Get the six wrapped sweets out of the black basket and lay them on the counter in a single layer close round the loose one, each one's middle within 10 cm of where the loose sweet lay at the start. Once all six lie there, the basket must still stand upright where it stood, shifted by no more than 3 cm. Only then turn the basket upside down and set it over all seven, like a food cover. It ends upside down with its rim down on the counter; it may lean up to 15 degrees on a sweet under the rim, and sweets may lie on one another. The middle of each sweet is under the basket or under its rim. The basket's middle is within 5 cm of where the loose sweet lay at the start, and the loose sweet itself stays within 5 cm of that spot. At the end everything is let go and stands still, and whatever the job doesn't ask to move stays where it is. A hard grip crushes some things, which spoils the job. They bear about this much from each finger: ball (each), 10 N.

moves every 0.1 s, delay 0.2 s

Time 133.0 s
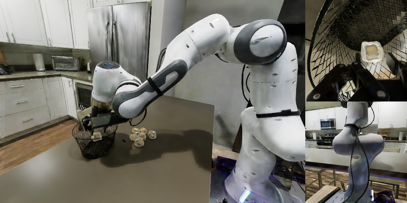C520 R437594381472593525421492440050e565490358

R492512502
R492512502
R492513503
R492512503
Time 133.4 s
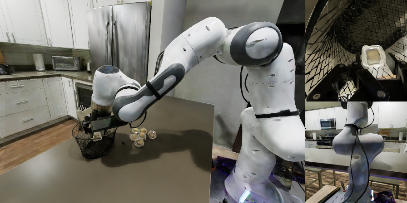C520 R436598382472593525421492440050e563492359

R492509502
R493507502
R493505501
R493504501
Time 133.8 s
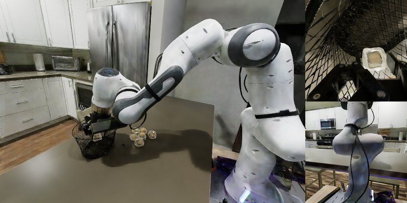C520 R436600382472593525421492440050e562492359

R493504501
R493503501
R494502501
R495501501
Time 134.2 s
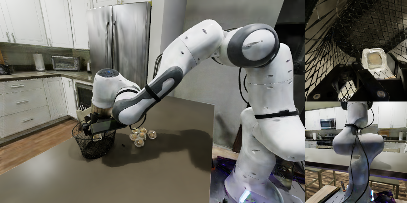C520 R436601382472593525420492440050e562493359

R497500501
hold
hold
hold
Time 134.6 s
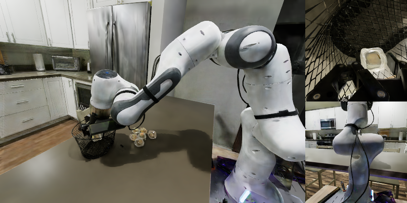C520 R434601382471593525420492440050e560494359

hold
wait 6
R502500500500500500486
R502500500500500500486
R502500500500500500489
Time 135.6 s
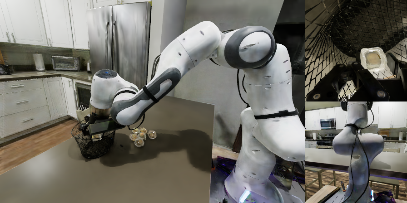C520 R434601382471592525420492440049e560494359

hold
hold
hold
hold
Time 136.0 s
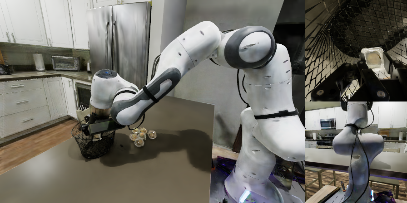C520 R434601383471592525420492440036e561493359

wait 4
R504488497
R507477494
R514456492
R521440490
R529428491500498499500
R534423492499497498500
R542439493498495498500
